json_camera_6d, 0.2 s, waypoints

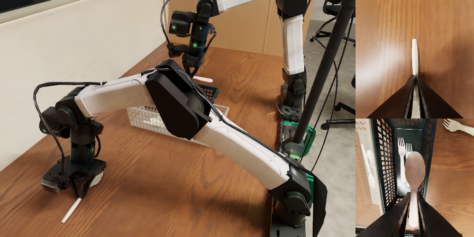R 47 -160 896, -16 77 62, 34 -55 76, 14. L -249 192 620, -14 96 25, -93 -21 30, 8. Camera 540, 0 -80 -60
{"right": {"position": [0.047, -0.160, 0.896], "rotation": [-0.929, -0.329, 0.170, 0.336, -0.553, 0.763], "gripper": 0.014}, "left": {"position": [-0.249, 0.192, 0.620], "rotation": [-0.338, 0.187, -0.922, -0.931, -0.209, 0.298], "gripper": 0.008}}

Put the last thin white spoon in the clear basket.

{"right": {"position": [0.026, -0.111, 0.891], "rotation": [-0.926, -0.323, 0.197, 0.354, -0.557, 0.751], "gripper": 0.000}, "left": {"position": [-0.247, 0.189, 0.623], "rotation": [-0.343, 0.205, -0.917, -0.930, -0.211, 0.300], "gripper": 0.000}}
